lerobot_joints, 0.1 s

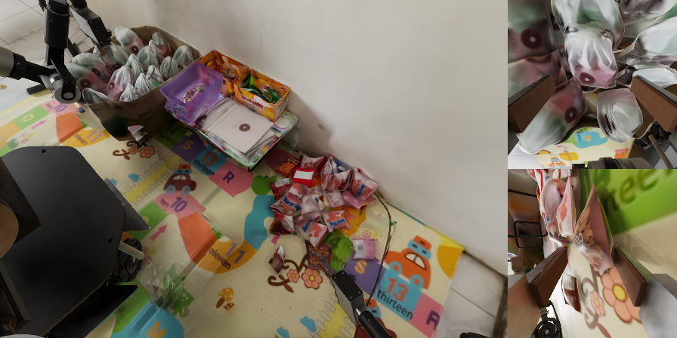R joints 127 -54 -57 -17 53 96 -41, 512 -631 41, 33 76 -56, -10 -56 -82, 44. L joints -126 -90 101 -110 -14 147 -21, 481 470 312, -4 -1 -100, 0 -100 1, 74. Camera 249 -546 916, 37 35 -86, 69 -72 0
{"right_j1.pos": 127.1, "right_j2.pos": -54.2, "right_j3.pos": -57.4, "right_j4.pos": -17.2, "right_j5.pos": 53.4, "right_j6.pos": 95.8, "right_j7.pos": -40.6, "right_grip.pos": 59, "left_j1.pos": -126.5, "left_j2.pos": -89.8, "left_j3.pos": 101.3, "left_j4.pos": -109.8, "left_j5.pos": -14.2, "left_j6.pos": 146.8, "left_j7.pos": -20.7, "left_grip.pos": 100}

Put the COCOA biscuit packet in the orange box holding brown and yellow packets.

{"right_j1.pos": 127.2, "right_j2.pos": -54.2, "right_j3.pos": -57.4, "right_j4.pos": -17.0, "right_j5.pos": 53.4, "right_j6.pos": 95.6, "right_j7.pos": -40.8, "right_grip.pos": 32, "left_j1.pos": -126.5, "left_j2.pos": -89.8, "left_j3.pos": 101.3, "left_j4.pos": -109.8, "left_j5.pos": -14.2, "left_j6.pos": 146.8, "left_j7.pos": -20.7, "left_grip.pos": 100}
